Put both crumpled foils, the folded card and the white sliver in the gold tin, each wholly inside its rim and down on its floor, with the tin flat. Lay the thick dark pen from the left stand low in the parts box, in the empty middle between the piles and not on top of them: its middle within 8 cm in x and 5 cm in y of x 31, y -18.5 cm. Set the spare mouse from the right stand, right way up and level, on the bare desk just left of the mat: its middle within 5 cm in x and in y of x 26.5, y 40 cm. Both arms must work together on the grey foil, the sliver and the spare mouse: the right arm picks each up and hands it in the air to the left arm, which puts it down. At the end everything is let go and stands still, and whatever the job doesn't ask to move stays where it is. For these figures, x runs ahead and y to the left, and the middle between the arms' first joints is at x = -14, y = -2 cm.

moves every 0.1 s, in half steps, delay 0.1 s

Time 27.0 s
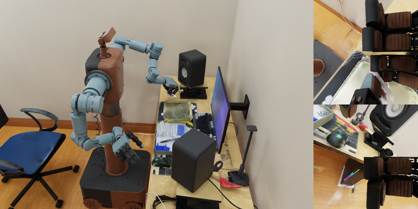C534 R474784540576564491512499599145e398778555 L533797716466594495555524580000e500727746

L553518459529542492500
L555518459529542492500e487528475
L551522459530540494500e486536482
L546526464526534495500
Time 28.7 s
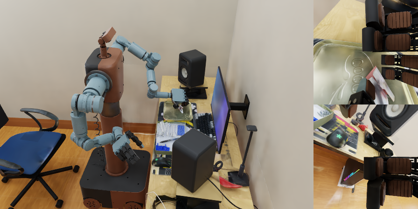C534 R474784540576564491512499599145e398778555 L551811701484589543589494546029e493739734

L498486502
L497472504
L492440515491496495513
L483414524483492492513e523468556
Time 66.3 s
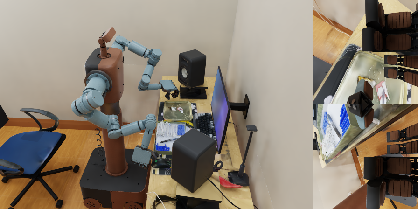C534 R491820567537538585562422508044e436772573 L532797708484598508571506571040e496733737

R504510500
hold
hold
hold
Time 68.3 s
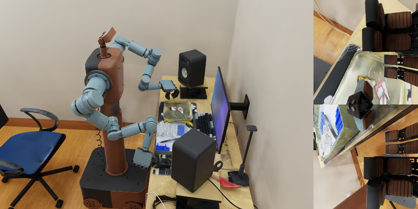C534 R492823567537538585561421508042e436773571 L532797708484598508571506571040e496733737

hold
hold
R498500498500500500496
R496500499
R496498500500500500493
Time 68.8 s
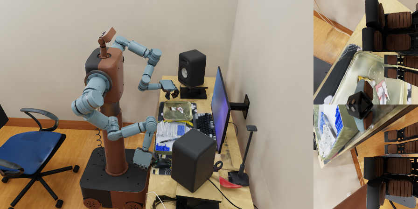C534 R492823567537538585561422508037e436773571 L532797708484598508571506571040e496733737

R498498500500500500494
R500500502500500500492
R502500502500500500494
hold
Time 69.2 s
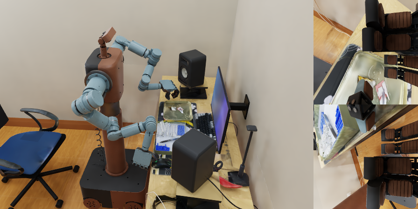C534 R492823567537538585561422508024e436773571 L532797708484598508571506571040e496733737

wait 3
R500498500
R500498502
R500498504500500500492
R500498504500500500492
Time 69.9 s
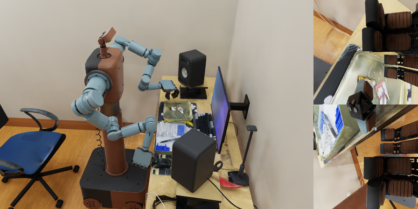C534 R492823567537538585562422509020e436773571 L532797708484598508571506571040e496733737

hold
R500498502
R500498502500500500496
hold
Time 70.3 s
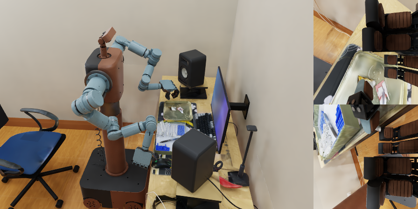C534 R492823568537538585562422508012e436773571 L532797708484598508571506571040e496733737

Re499502488
Re499502488
hold
hold
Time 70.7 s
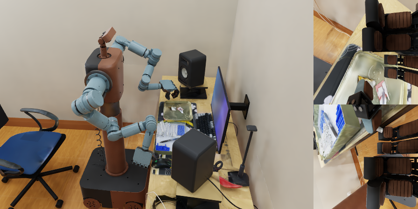C534 R492823568536538585562422509008e436773570 L532797708484598508571506571040e496733737

hold
hold
hold
hold
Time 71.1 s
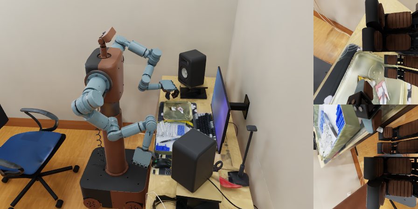C534 R492823568537538585562422509008e436773570 L532797708484598508571506571040e496733737

hold
R500498500500498502500
R500498500500494504500
R502498500
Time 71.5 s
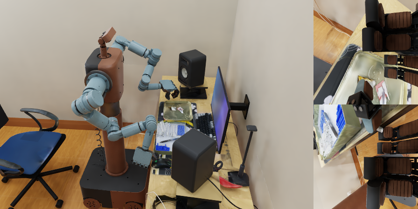C534 R492823568535538585562422509008e436773570 L532797708484598508571506571040e496733737

R502496498500500504500
R500496498503500506505
R502496500503500506505
R502496500501500506500
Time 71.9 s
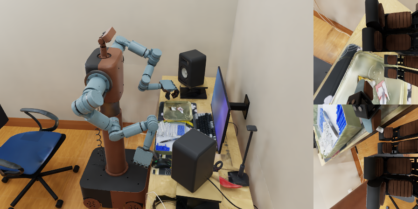C534 R492822568533539586565424509010e439772569 L532797708484598508571506571040e496733737

hold
R502498498500500504500
R502498498503500506500
R502496500503500506506
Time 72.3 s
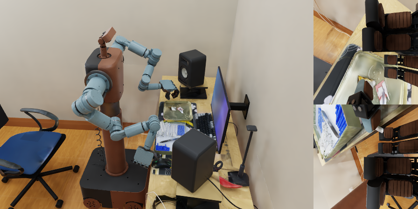C534 R492822568531539587568427508011e441771569 L532797708484598508571506571040e496733737

R502496500501500506506
R502496500501500506505
R502496498
R502496498500500504500
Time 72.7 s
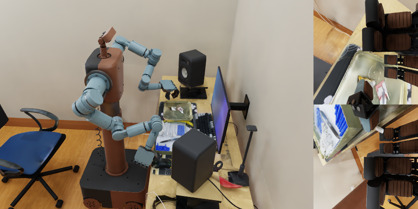C534 R492821568530539587571430507017e444770568 L532797708484598508571506571040e496733737

R502498500501500506500
R502498500503500506505
R502496498503500506505
R502498498
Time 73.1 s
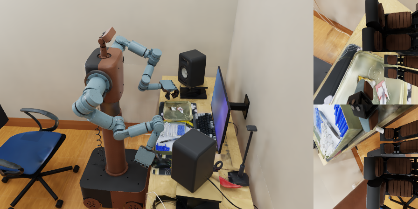C534 R492821568528539588573433507020e446769567 L532797708484598508571506571040e496733737

R502498500
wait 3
R500500500
R498500500
hold
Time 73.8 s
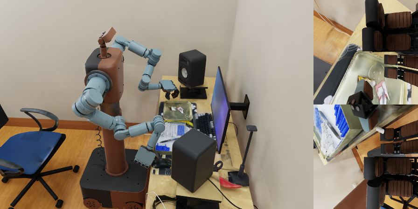C534 R492820568528539588574433506021e447768567 L532797708484598508571506571040e496733737

hold
R498498500
hold
hold
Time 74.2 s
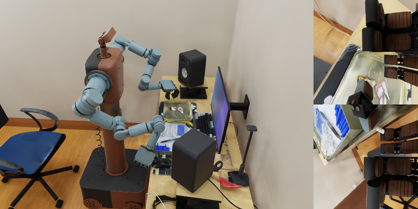C534 R492820568528539588574433506021e446768567 L532797708484598508571506571040e496733737

hold
hold
hold
R498500500
hold
hold
R498500500
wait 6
R498500500
hold
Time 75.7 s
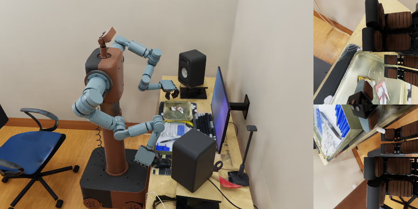C534 R492820568529539587574432506022e446768567 L532797708484598508571506571040e496733737

R498500500
R498498500
hold
R498500500
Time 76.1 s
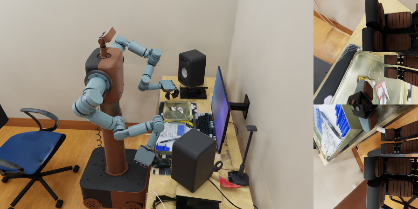C534 R492820568529539587574432506022e446769567 L532797708484598508571506571040e496733737

hold
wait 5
R498500498
hold
hold
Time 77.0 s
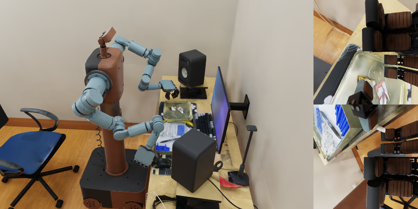C534 R491820568529539587573432506022e446769567 L532797708484598508571506571040e496733737

R500498498
R498498498
hold
hold
hold
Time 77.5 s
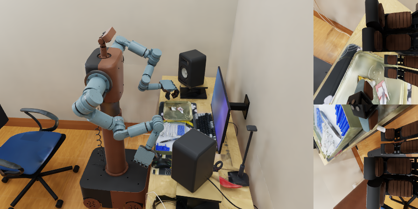C534 R491820568529539587573432506022e446769567 L532797708484598508571506571040e496733737

hold
R500500500
R502500500
R504500500
R504500500
R504500500
hold
R502500500
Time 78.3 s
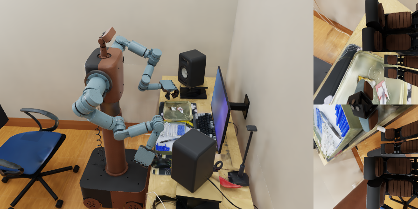C534 R492820567528539587574433506022e446769567 L532797708484598508571506571040e496733737

R504500500
hold
hold
hold
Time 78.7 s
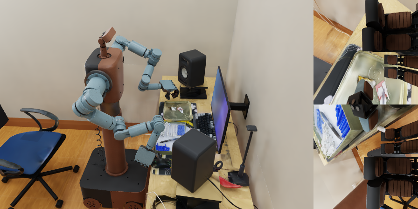C534 R492820567528539587574433506022e446768567 L532797708484598508571506571040e496733737

hold
R498502500
hold
R500502500
R500502500
R498502500
hold
R498502498
hold
R498500498
hold
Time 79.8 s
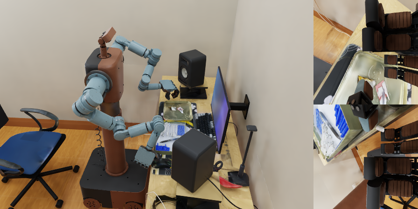C534 R492820567529539587574433506022e446769567 L532797708484598508571506571040e496733737

hold
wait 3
R500500498497500494500
R498500498497500490500
R498502500497500488500
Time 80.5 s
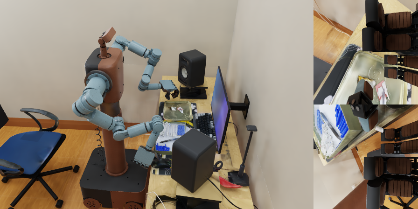C534 R492820567530539587572431507022e444769567 L532797708484598508571506571040e496733737

R498502500497500488500
R498500500497500490500
R498500498497500490500
R498500498499498488500
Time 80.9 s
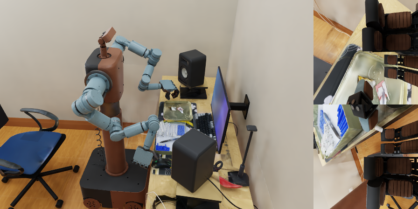C534 R491820566533539586566425509022e440772568 L532797708484598508571506571040e496733737

R498502498499500488500
R498502500497500494500
R498500500
hold
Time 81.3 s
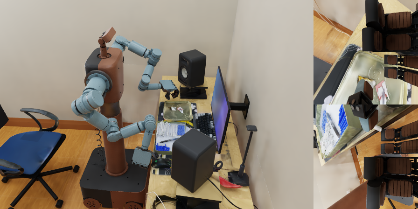C534 R491820566535538586561422510022e436773569 L532797708484598508571506571040e496733737

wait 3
R500502500
hold
R500502500
R500504502
R500504502
hold
R500502500500500500495
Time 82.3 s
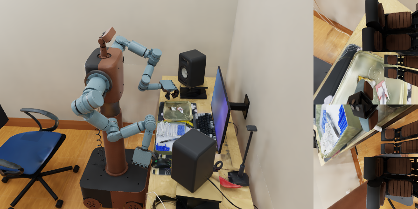C534 R491821566535538586561421510022e436773569 L532797708484598508571506571040e496733737

R500504502500500500495
R502504502
hold
hold
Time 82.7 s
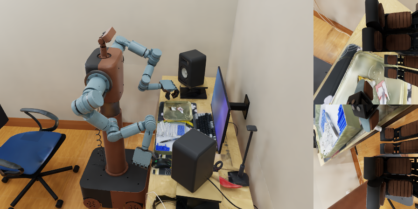C534 R491821567535538586561422511019e436773569 L532797708484598508571506571040e496733737

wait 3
R500500502
hold
hold
R498500502
R498502502500500500494
R500502502500500500494
hold
R498502502
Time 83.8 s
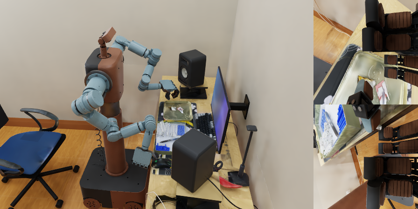C534 R491822567535538586561422510011e435773569 L532797708484598508571506571040e496733737

hold
R500504502
R500504502500500500496
hold
Re499502488
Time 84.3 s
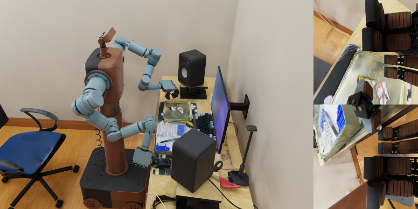C534 R491822567535538586561421510008e435773569 L532797708484598508571506571040e496733737

Re499502488
hold
hold
hold
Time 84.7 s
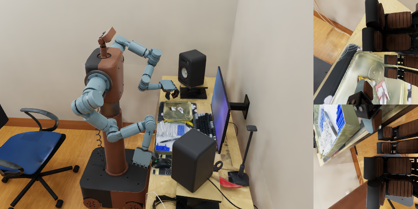C534 R491822567535539585561422511007e435774568 L532797708484598508571506571040e496733737

hold
hold
hold
hold
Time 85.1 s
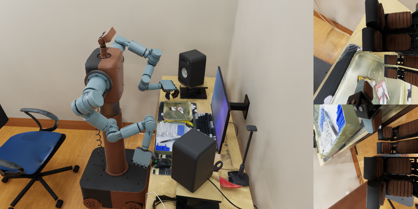C534 R491822568535538586561421511007e435774568 L532797708484598508571506571040e496733737

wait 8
R500498500
hold
hold
hold
hold
R500500500500500500493
R500500500500500500493
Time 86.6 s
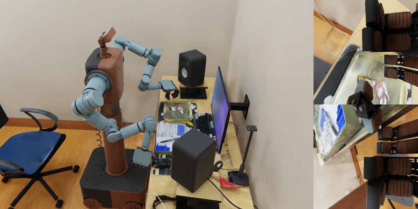C534 R491822568535538586561421511005e435774568 L532797708484598508571506571040e496733737

hold
hold
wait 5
R498492500
R498486500
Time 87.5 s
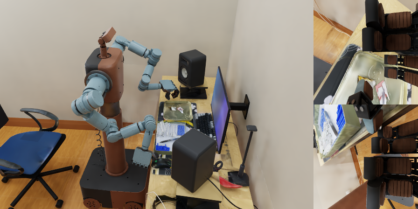C534 R491822568535538586561422510000e435774568 L532797708484598508571506571040e496733737

R492472501
R486460502
R488466501
R492476501
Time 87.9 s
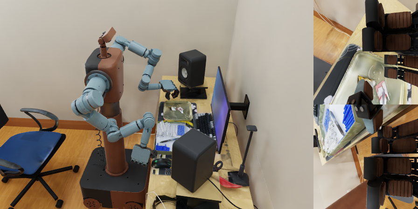C534 R489816568535539585561422510000e435773568 L532797708484598508571506571040e496733737

R496488500
hold
hold
hold
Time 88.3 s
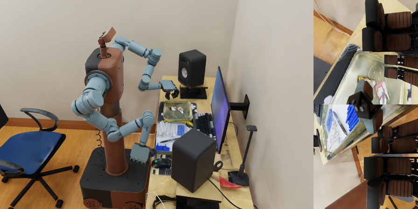C534 R488814568535538585561422510000e436773569 L532797708484598508571506571040e497732737

R507490507498496496500 L499496492497498506500
R512482513495492491500 L500490482494496515500
R523462525490484481500 L500478464486492530500
R530444535483476474500 L500466448477486541500e507482509
R540434543480472470500 L504456433470482548495e504488503
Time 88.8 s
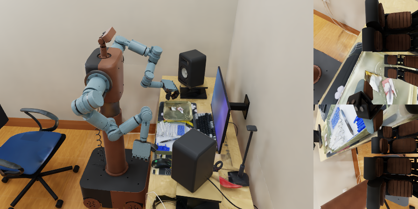C534 R492807571531541586552417521000e436772571 L530795702466594501565523573040e498729737

R542432547480470468500 L501456425465480557495
R542430547478466466500 L501456423461480557500
R542432547476466467500 L503456425458478555500
R544434549476466469500 L501460427456478554500e496500470
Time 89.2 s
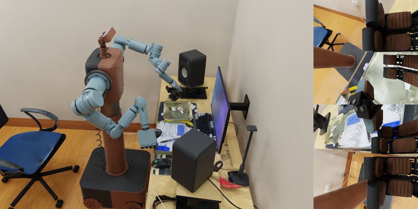C534 R501793581521549585523413544000e438770574 L530786687433568472536563569036e499725735

R545436551476464469500 L499462426452478550500e494504465
R546440549474462469500 L495470426450476549500
R544444547472462469500 L499468428449476547500
R546448547472464471500 L499472430447474543500
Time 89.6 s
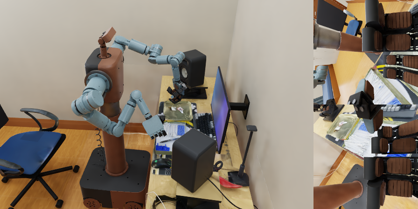C534 R511779592511561579488422562000e441768574 L530778671422525443497590543036e498724729

R544452549473464473500 L497474428447472541500
R544456547473462473500 L499476430446470537500e493538495
R546460547471462473500 L498480432446468537500e486566500
R546466545471462473500 L496484432446466533500
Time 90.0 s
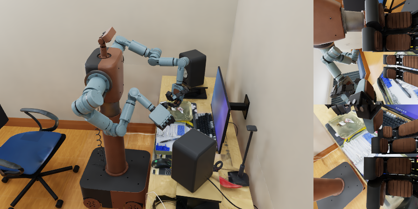C534 R520769603504574567455442568000e446766571 L530771655435476427465594500035e497728728

R544468545471462475500 L496484432447462531500
R544472545469464478500 L494490438451462526500
R546474545467464476500 L496490438453464524500
R541476539471466479500 L497486442462470521500
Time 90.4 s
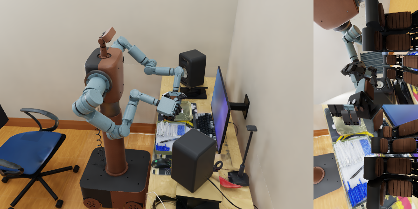C534 R530762614502587549428468561000e451763565 L530767640466437430453576455035e489746727

R537480536473470481500 L497480444470476516500
R527486525482480486500 L502472449481486508500
R516492512489488493500 L505468455493494505500
R507496505494494497500 L506470463
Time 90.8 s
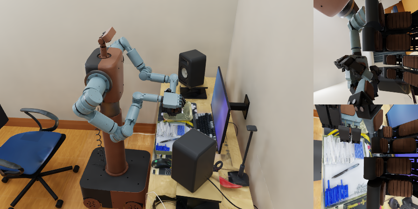C534 R537758621505594534414486549000e456760561 L530763629483422439455561435035e480754722

L504474469
L502486486
L501496496
hold
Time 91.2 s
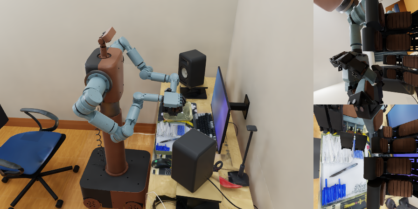C534 R537758621505594533413488548000e456759560 L531759624484422440455560434035e481750718

hold
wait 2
L508494497500500500492
L515490492500500500492
L512490486500500500495
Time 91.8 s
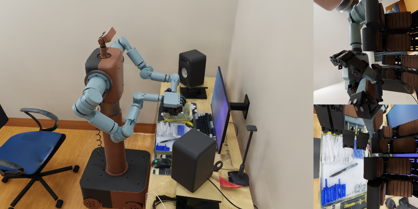C534 R537758621505594533413488548000e456759560 L532758624484422440455560434028e482749718

L506490483
L503494490
hold
hold
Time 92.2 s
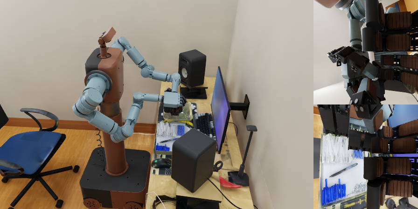C534 R537758621505594533413488548000e456759560 L533757621484422440455560434024e484745716

hold
L498498500
L498496498
L498500498500500500489
L498502498500500500488
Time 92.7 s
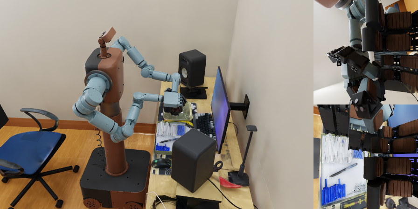C534 R537758621505594533413488548000e456759560 L533757621483422440455560434020e484745716

L500502500500500500488
L500500500500500500490
hold
hold
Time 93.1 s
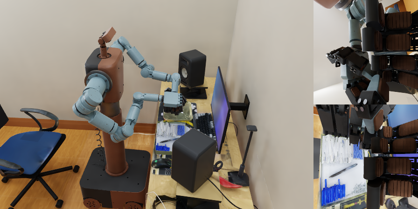C534 R537758621505594533413488548000e456759560 L533757621483422440455561434000e484745716

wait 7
L502502500
L502502502
L504502503
L504504501
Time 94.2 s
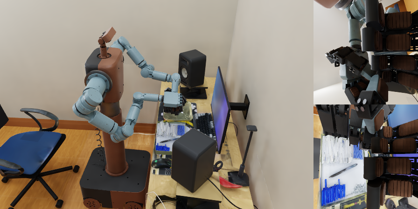C534 R537758621505594533413488548000e456759560 L533757621483422440455560434000e484745716

L502504502
L502502502
hold
hold
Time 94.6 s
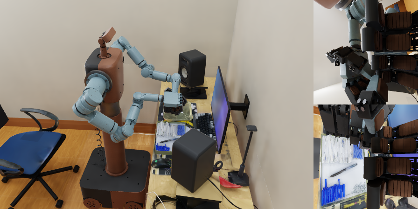C534 R537758621505594533413488548000e456759560 L533758621483422440455560434000e484745716

L500500500500500500524
L500500500500500500524
L500500500500500500516
hold
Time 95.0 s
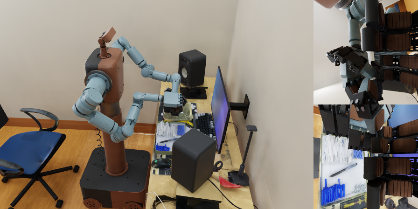C534 R537758621505594533413488548000e456759560 L534758621483422440455560434021e484745716

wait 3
L498500500499502492500
L498500502498502486500
L498502502498502480500
L498502502497504472500
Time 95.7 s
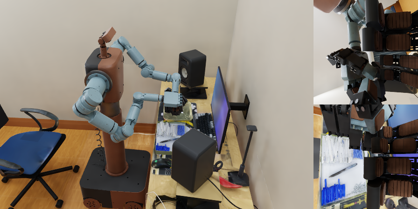C534 R537758621505594533413488548000e457759560 L534757622476423441459563434022e484746717

L499502504496504470500
L497504504496502470500
L496504502497502474500
L498504502497502478500
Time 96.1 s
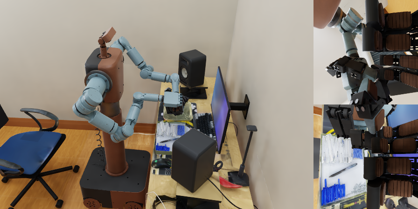C534 R537758621505594533413488548000e457759560 L533757622458429444472569433022e482749718

L500502502498502486500
L498502502499502492500
hold
hold
